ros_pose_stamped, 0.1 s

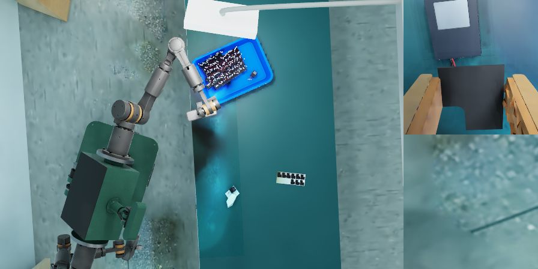R 307 -417 -416, 16 0 -99, 0 -100 0, 72. L 464 495 54, -1 0 -100, 85 53 0, 22. Base. Camera 509 452 1976, -1 -3 -100, 95 31 -2
right_pose: {position: {x: 0.3066, y: -0.4171, z: -0.4160}, orientation: {x: -0.997, y: 0.001, z: -0.080, w: 0.001}}
right_gripper: {position: 0.0719}
left_pose: {position: {x: 0.4643, y: 0.4946, z: 0.0545}, orientation: {x: -0.485, y: -0.875, z: 0.001, w: 0.003}}
left_gripper: {position: 0.0221}
base: {forward: 0.0000, left: 0.0000, turn_left: 0.000}

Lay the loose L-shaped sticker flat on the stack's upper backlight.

right_pose: {position: {x: 0.3066, y: -0.4169, z: -0.4161}, orientation: {x: -0.997, y: 0.000, z: -0.079, w: 0.001}}
left_pose: {position: {x: 0.4525, y: 0.5022, z: 0.0535}, orientation: {x: -0.442, y: -0.897, z: -0.002, w: 0.002}}
left_gripper: {position: 0.0194}
base: {forward: 0.0000, left: 0.0000, turn_left: 0.001}
